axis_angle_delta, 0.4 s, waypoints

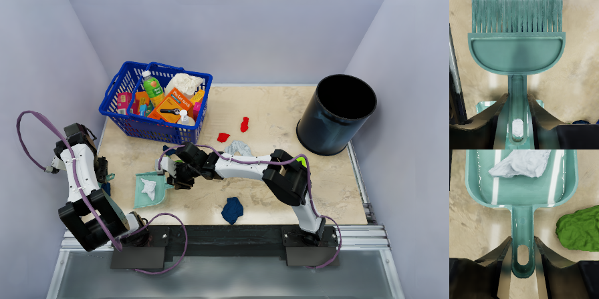R 184 187 79, -8 75 -65, 100 10 0, 26. L 181 438 143, -3 34 -94, 100 8 0, 21. Camera -163 9 978, 48 -1 -88, 0 -100 1

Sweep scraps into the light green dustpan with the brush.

right position: 0.2 0.3 0.3; rotation: 0.88 -0.45 -0.17 0.9; gripper: 0.0
left position: 0.1 0.1 0.0; rotation: 0.04 0.65 -0.76 0.4; gripper: 0.0
